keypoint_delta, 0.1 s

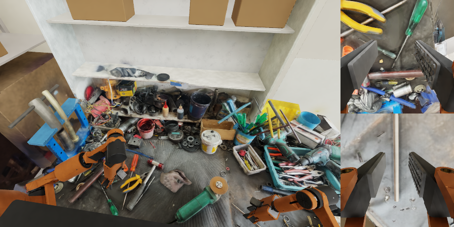R 354 832 218, -14 98 15, 69 -1 72, 31. L -253 732 315, -23 97 -5, -49 -16 -86, 49. Base. Head 8 44. Camera 874, 0 69 72, 100 0 0

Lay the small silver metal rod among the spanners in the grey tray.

R500500501503501503497501496 L500500500502501503498499496 B500500500 E500500
